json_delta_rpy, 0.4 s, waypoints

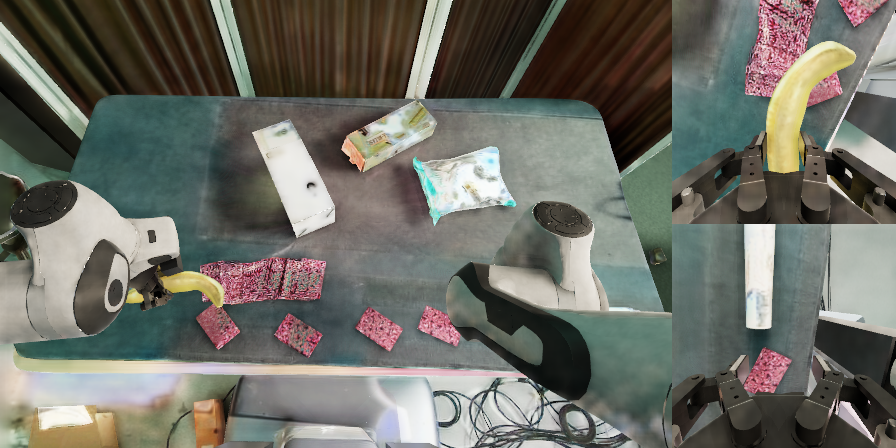R 335 -310 97, -20 -1 -98, -98 -4 20, 70. L 388 302 148, 0 1 -100, -94 -33 0, 35. Camera 190 -27 856, 41 1 -91, 0 -100 0

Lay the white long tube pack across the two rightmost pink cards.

{"right": {"position": {"x": 11.7, "y": -134.3, "z": 5.7}, "rotation": {"roll": 0.5, "pitch": -9.1, "yaw": -1.3}}, "left": {"position": {"x": 1.2, "y": -5.0, "z": -8.7}, "rotation": {"roll": -0.4, "pitch": -0.2, "yaw": 1.4}}}
